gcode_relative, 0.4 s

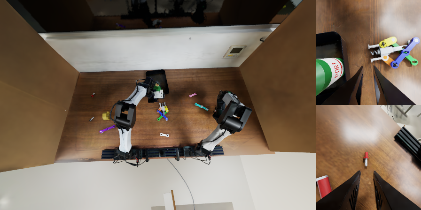R 209 -453 51, -56 -19 -80, -61 76 24, 28. L 403 23 67, -3 -50 -87, -100 6 0, 22. Camera 28 26 910, 37 0 -93, -4 -100 -1

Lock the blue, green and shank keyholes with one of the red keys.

T1 G91 G1 X0.5 Y0.1 Z0.0 A-0.2 B0.3 C0.1 S26.6
T2 G91 G1 X0.0 Y0.0 Z0.0 A0.0 B0.0 C0.0 S22.6
